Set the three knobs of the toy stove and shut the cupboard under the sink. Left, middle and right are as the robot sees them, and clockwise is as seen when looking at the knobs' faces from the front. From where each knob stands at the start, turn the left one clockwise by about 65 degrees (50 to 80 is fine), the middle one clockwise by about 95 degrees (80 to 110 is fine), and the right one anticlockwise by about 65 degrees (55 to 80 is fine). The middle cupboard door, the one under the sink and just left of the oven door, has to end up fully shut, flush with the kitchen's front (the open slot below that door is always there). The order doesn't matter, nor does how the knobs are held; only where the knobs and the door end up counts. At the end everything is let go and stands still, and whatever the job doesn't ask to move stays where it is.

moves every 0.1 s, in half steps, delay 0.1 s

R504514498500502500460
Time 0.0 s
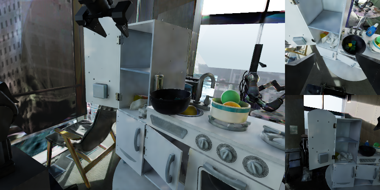C514 R478486390537564568588501452079

R507528493501502498460
R519564487504506498460
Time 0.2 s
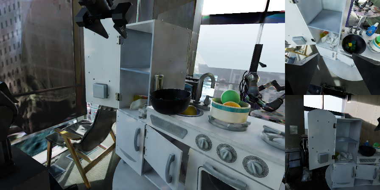C514 R478489390537564567587501451049

R529588484505510496460
R542610488504512498472
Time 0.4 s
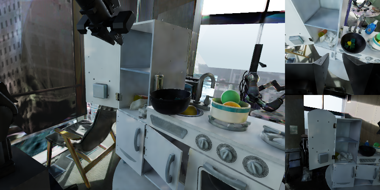C514 R481498388540562567585501448015

R550608491505512496486
R555610492505510496500
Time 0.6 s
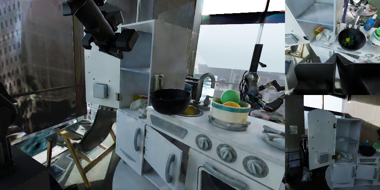C514 R486509387544561566583501444000

R553612494505510496500
R552612493505512496500
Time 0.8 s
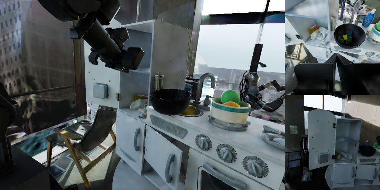C514 R491520386547559566581501441000

R549612490505512496500
R548612487505512496500
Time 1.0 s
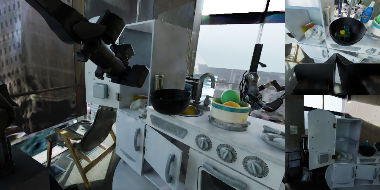C514 R496531385550557565578501438000

R546612486506512495500
R546612486506512495500
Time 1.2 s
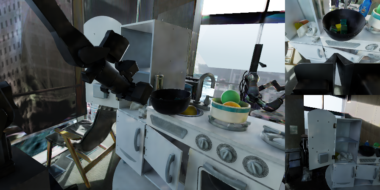C514 R501543383554555563576501434000

R546612486505510496500
R546610486505510496500
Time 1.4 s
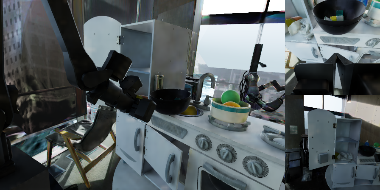C514 R505554382557553562573502432000

R545608485503512495500
R539586490503510495500
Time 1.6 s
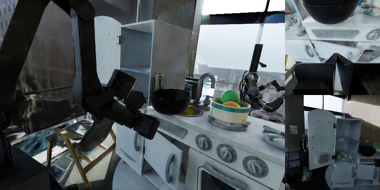C514 R509565380560552561571502429000

R532570493503508495500
R520546497
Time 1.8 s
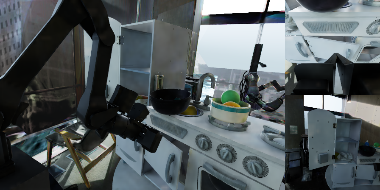C514 R513573379563550560568501427000

R513526499
R506510499
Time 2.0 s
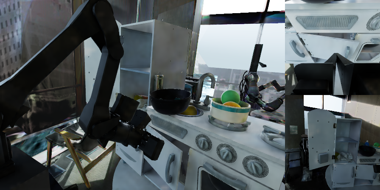C514 R514576379563550559568501427000

R504502501
hold
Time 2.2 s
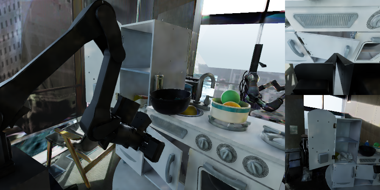C514 R514576379564550559568501426000

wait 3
R509508511502502497500
R517516517506502495500
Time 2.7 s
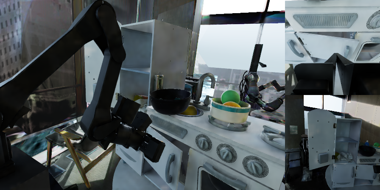C514 R515577380564549560568501427000

R534528531507502493500
R547538541506502495500
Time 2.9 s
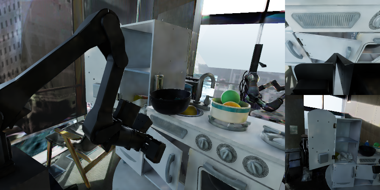C514 R518579382565546560567501426000

R548538546506502492500
R544532541506502492500
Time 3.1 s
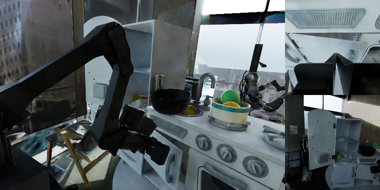C514 R522584387567543561567501426000

R537518534507502493500
R534508529507500493500
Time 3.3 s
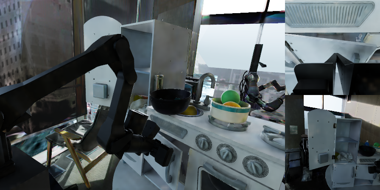C514 R526586391568540561567501426000

R529502525507500493500
R525500523507500493500
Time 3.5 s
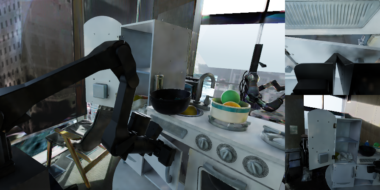C514 R529586393569537562567501425000

R520500517503500495500
R514498512
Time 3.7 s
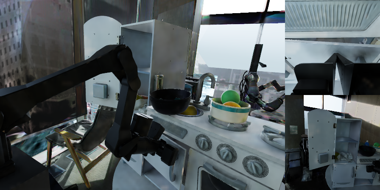C514 R531586395570534563567501425000

R508500506
R505500503
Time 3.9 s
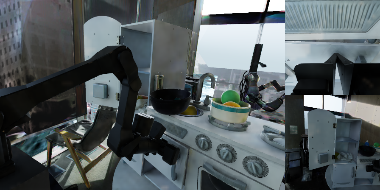C514 R532586396570534563567501426000

hold
hold
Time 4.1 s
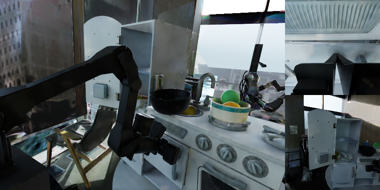C514 R532586396570534563567501426000

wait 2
R502500501
R503498502
R502500504
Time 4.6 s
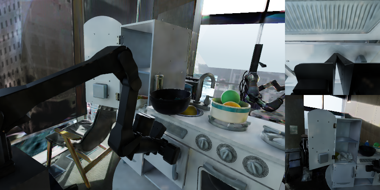C514 R533586396570534563567501426000

R503500502
R502500504
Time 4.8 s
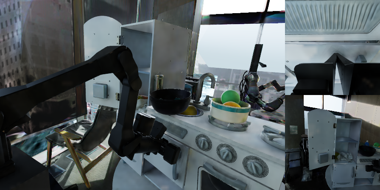C514 R533586397570534563567501426000

R503500502
R503500502
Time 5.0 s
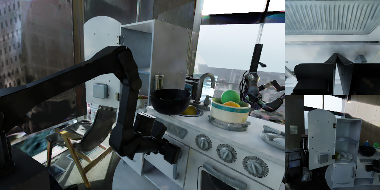C514 R533586397570534563567501426000

R503500502
R503500502
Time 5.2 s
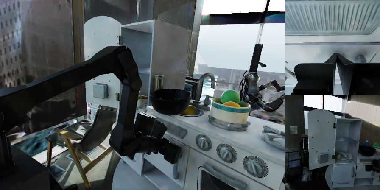C514 R534586397570534563567501426000

R503500502
R503500502
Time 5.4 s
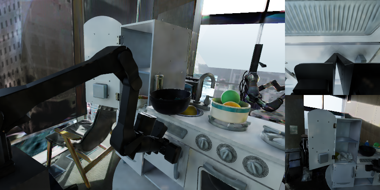C514 R534586397570534563567501426000

R500500500
hold
R498500499
R497500498
hold
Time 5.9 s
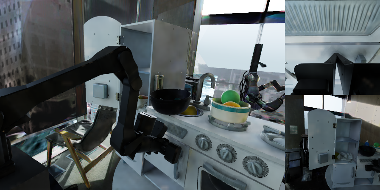C514 R534586397570534563567501426000

hold
hold
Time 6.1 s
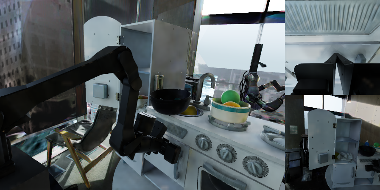C514 R533586397570534563567501426000

R495498494
R489498488
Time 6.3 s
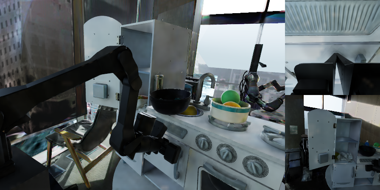C514 R533586396570534563567501426000

R481494475496500502500
R478488462493498503500
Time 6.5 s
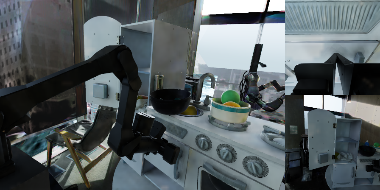C514 R531586395570535563567501425000

R500478441493498500519
R518470429492496497519
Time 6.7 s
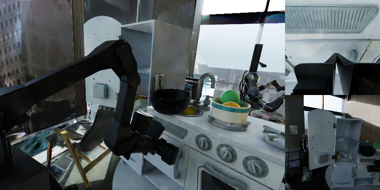C514 R530584390569537562567499426003

R542462420494496491516
R550462418496496488500
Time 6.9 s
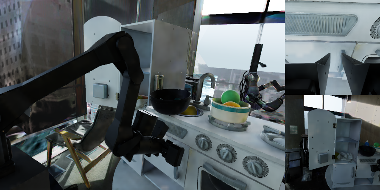C514 R534580382569536563568496427018

R556462424499498484500
R554462433500496483500
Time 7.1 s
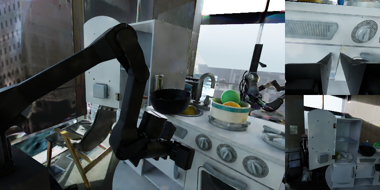C514 R540576374570533563568493427018

R546468449502498484500
R540472457502500487500
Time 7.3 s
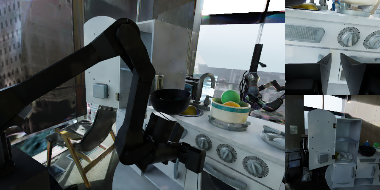C514 R545572368571528564569489428018

R525482476501502491500
R516490484502502494500
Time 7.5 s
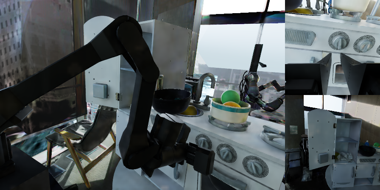C514 R548570365573526564568487427018

R506496495
hold
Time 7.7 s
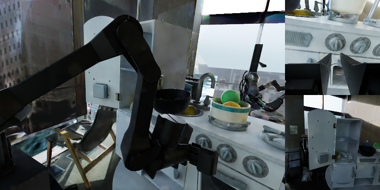C514 R549570365574524563567487427018

hold
hold
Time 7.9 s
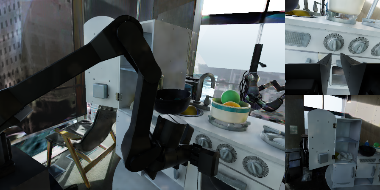C514 R549570364574524563567487427018

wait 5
R505496506503498500500
R509496509
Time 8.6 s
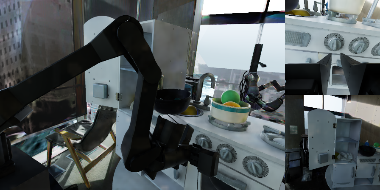C514 R549570365574524563567487427018

R509496511503498500500
R507498510503500500500
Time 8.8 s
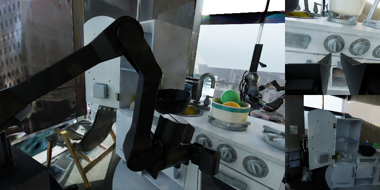C514 R550569366573523564568487428018

R510498507
R508498506503500500500
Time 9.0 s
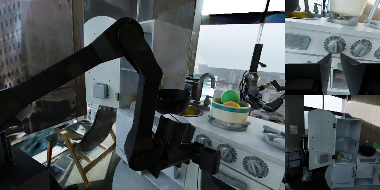C514 R551569367573522565568488428018

R508498506
R505498506504498501500
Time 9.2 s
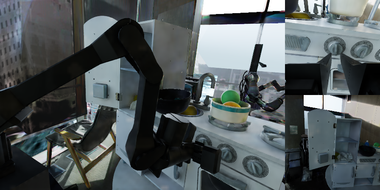C514 R552569367573522565568488427018

R504496505
R504500505
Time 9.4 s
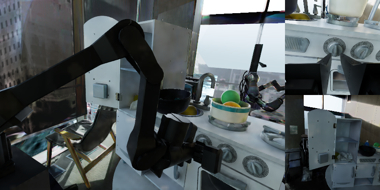C514 R552569368573521565568490428018

R505502506
R508500506
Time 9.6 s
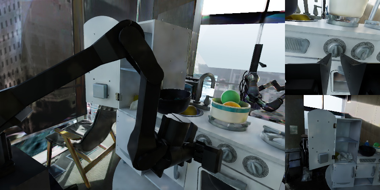C514 R553569368572521566568490428018

R508500506
R508502506
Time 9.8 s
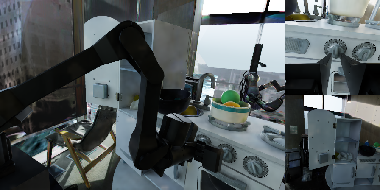C514 R553569369572521566568489428018

R505502503
R505502503500500500496
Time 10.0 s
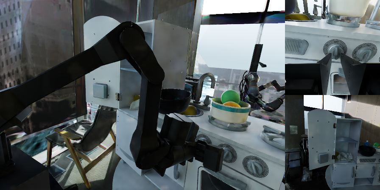C514 R554569370572521566568489428018

R504502505
R503502502500500500491
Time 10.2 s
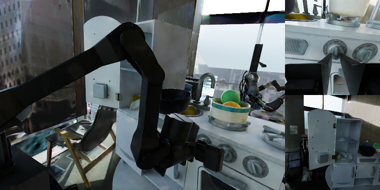C514 R555569370573521565568489428011

hold
hold
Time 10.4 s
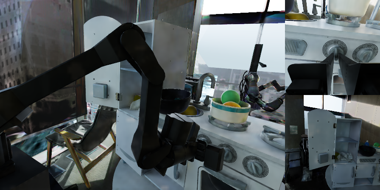C514 R555569370573521565568489428006

hold
hold
